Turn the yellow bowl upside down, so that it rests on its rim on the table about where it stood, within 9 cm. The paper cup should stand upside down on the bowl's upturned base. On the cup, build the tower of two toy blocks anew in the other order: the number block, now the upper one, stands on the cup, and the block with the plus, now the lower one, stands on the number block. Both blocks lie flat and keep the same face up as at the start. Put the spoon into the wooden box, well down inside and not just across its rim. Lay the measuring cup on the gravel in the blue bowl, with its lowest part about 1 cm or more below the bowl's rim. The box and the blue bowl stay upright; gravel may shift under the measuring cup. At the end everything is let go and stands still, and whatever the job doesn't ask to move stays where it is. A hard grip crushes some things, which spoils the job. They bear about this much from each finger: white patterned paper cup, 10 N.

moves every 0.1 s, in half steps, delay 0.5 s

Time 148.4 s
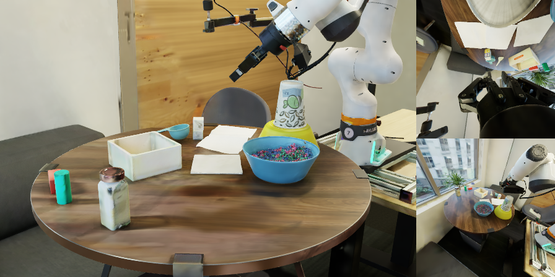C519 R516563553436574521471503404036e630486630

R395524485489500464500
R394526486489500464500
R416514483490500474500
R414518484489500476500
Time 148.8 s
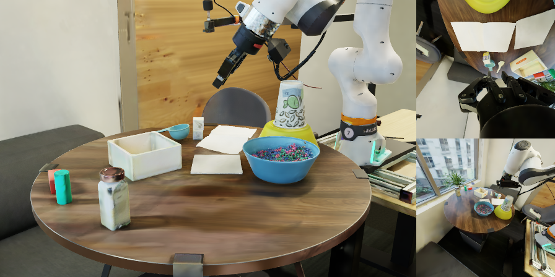C519 R505567552451585519470504405036e619487624

R414520484489500476500
R406524486486500475500
R416516490488498481500
R410524491489498483500
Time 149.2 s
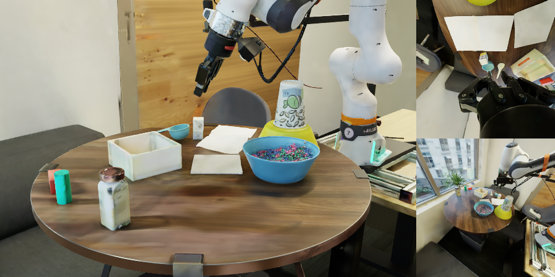C519 R492573553467593517468506405036e607491617

R409530489487498485500
R409534488487498485500
R418526491488498487500
R429528492489498491500
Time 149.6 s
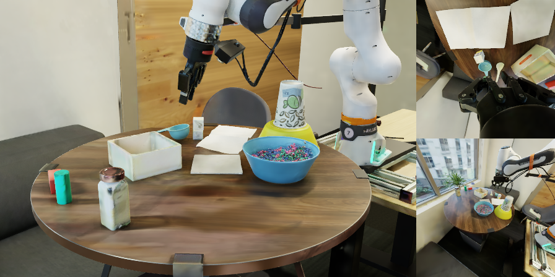C519 R483579552477596514467505406036e596496611

R439524493488498495500
R450520492489498497500
R457514494489498499500
R461508495490496501500
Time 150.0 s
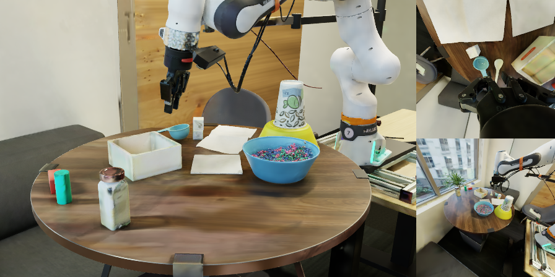C519 R473586552485598511466505406036e586503607

R463504496490496501500
R463502496490496503500
R463500494490496503500
R461500495490496503500
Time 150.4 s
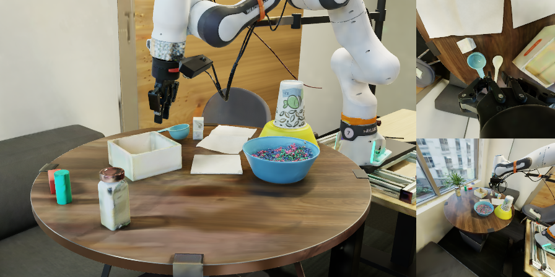C519 R468592551488599509465504406036e580508605

R461500495488496503500
R463496496488496503500
R468492497490496503500
R470486496491496505500
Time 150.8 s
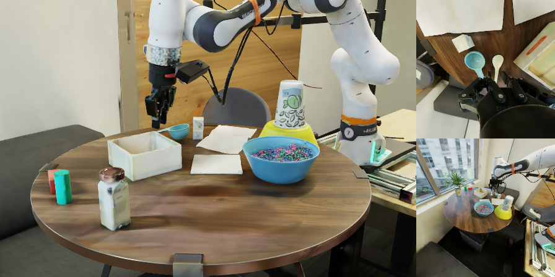C519 R467595551489599509465505406036e578510605

R472484496491496505500
R474484495491496505500
R474484497491496505500
R479486498492496502500
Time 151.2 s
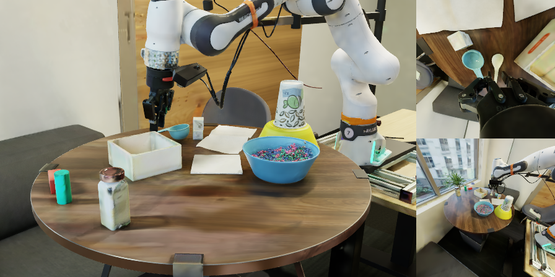C519 R465597551489599509465504406036e576512604

R485492500494498502500
R492496500
hold
R501502498
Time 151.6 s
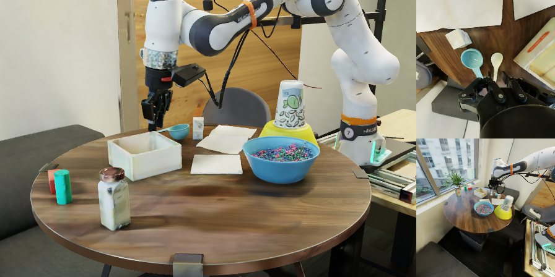C519 R464596551488599507466502406036e576512604

R503502497
R503500497
R503500497
R503500497
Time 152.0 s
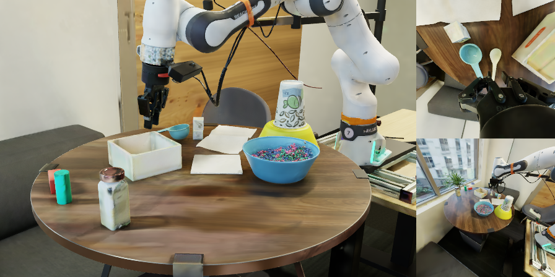C519 R462595551487599504467500406036e575512605

hold
hold
hold
hold
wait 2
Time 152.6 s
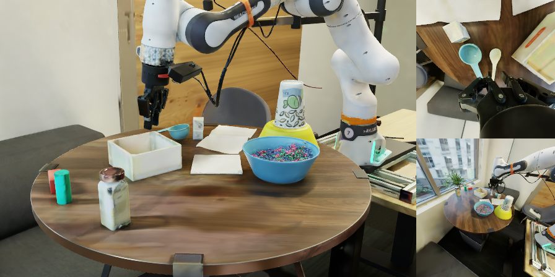C519 R462595551487599504467500406036e575512605

R496526501
R494554500
R492570500
R490576503
R493562506
R495544510
R497522511
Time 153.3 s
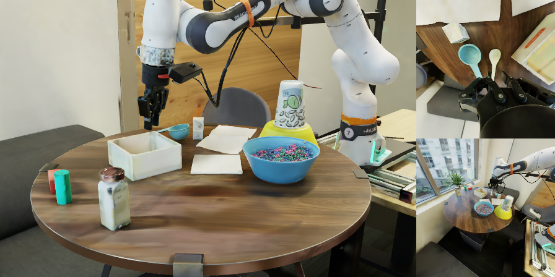C519 R462597550487599504467500406036e575513604

R499510511
R499504511
R501504510
R501504510
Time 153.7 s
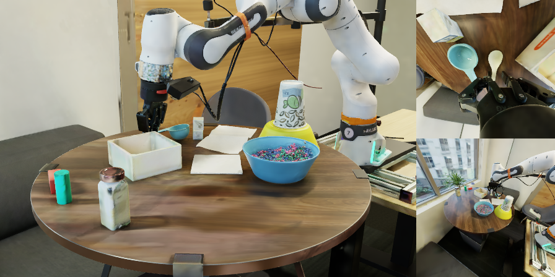C519 R460607549488599504468500405036e572516603

R501504510
R501504510500502500464
R503504510502502499464
R503504510502502499467
R506506505502502499478
R507506502500500500488
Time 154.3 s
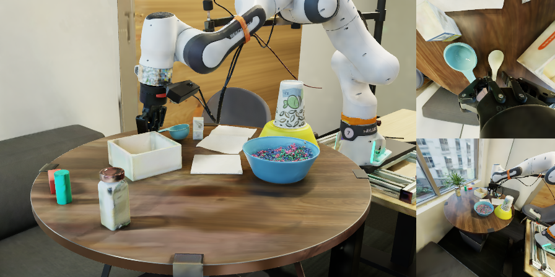C519 R460608549487599504467499405036e572517603

R506506500500500500489
R506506500500500500489
R506506500502500499489
R506506500
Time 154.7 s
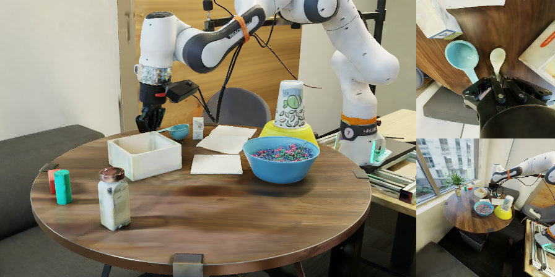C519 R459608551487599504467500406011e572517603

R506506500
R506506500
R506506500
R506482500
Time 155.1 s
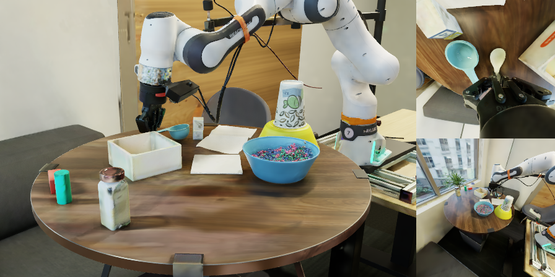C519 R459608551487599504467499406011e573516604

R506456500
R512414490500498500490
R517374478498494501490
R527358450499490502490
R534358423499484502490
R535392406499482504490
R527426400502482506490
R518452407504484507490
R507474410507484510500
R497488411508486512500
